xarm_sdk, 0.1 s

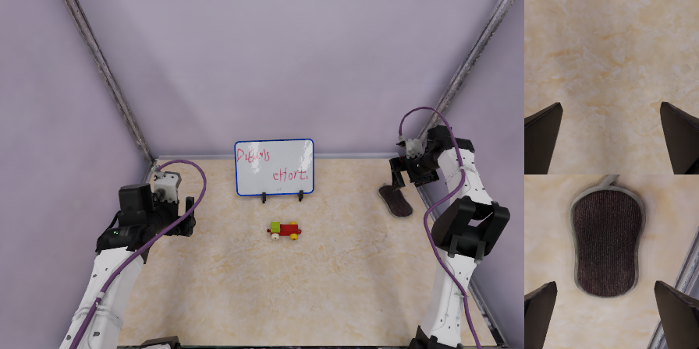R 518 -440 105, 40 8 -91, 20 -98 1, 87. L 329 318 194, 75 -12 -65, -17 -99 0, 87. Camera -46 72 813, 66 1 -75, 0 -100 -1
right.set_servo_cartesian([518.0, -440.0, 104.6, 179.6, -24.0, 11.9])
right.set_gripper_position(839)
left.set_servo_cartesian([328.8, 318.2, 194.5, -179.8, -49.4, -9.6])
left.set_gripper_position(845)

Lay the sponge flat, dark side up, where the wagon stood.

finish()
